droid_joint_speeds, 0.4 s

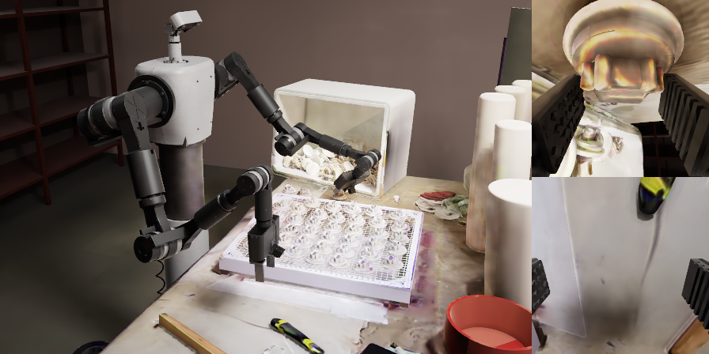R joints -68 75 100 -108 13 130 -7, 487 -431 148, 3 -1 -100, 0 -100 1, 80. L joints -128 -86 120 -47 -9 120 18, 495 525 37, -55 38 -74, -57 -82 0, 44. Camera 939 -1679 911, -32 88 -34, 94 34 0

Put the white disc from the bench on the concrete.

[0.00, 0.00, 0.00, 0.00, 0.00, 0.00, 0.00, 0.00, 0.00, 0.00, 0.00, 0.02, 0.00, -0.01, 0.00, 0.28]
